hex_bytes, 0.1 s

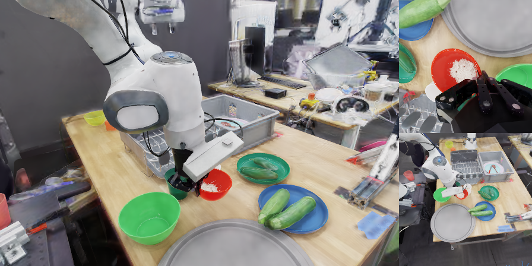R -30 390 479, 7 98 17, -75 17 -64, 6. Camera 502, -2 43 90, 100 6 0

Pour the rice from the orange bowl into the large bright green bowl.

7A18647B47B27FE8E4FEF
